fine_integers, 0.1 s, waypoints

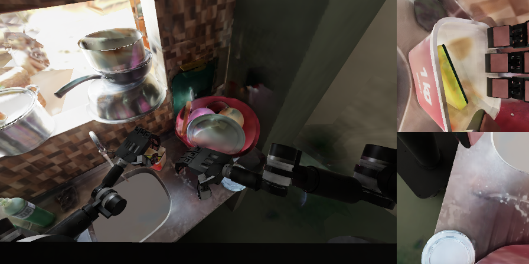R 407 -1 192, -37 76 -54, 83 0 -56, 112, tips -37 85 167, 54 203 221, 53 231 197, 52 250 165. L 632 230 126, 12 -96 -24, -98 -15 10, 35, tips -19 -100 155, -32 -134 151, -38 -154 127, -36 -171 99. Base. Camera 113 -1 862, 66 1 -75, 1 -100 -1
40664,-123,19206,-17135,-12914,-2318,11231,-3658,8472,16708,5372,20264,22062,5256,23083,19680,5226,24986,16494,63157,23013,12626,15380,-12208,11038,3450,-1897,-10003,15498,-3233,-13365,15113,-3805,-15369,12677,-3630,-17052,9892,0,0,0

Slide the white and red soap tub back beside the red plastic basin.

40671,-114,19238,-17152,-12895,-2334,11248,-3726,8456,16690,5359,20172,21978,5317,23082,19674,5288,24956,16463,63229,22973,12678,15373,-12206,11042,3428,-1922,-10006,15480,-3217,-13446,15179,-3781,-15430,12722,-3626,-17066,9901,-2,-1,-5
